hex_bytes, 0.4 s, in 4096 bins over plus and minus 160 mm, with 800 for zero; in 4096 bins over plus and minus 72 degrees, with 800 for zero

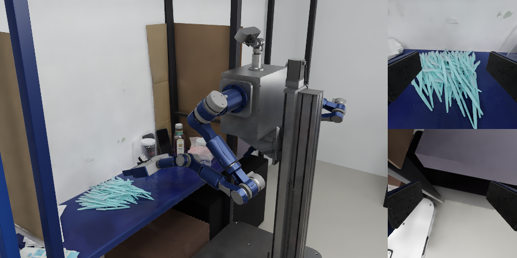R 323 885 2019, -54 80 25, 41 -1 91, 86. L -273 739 1502, -74 39 55, 58 -3 81, 86. Camera 906, 0 34 94, 100 0 0

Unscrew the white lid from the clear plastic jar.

7044798DE86D7D19FC000800800800800800800000
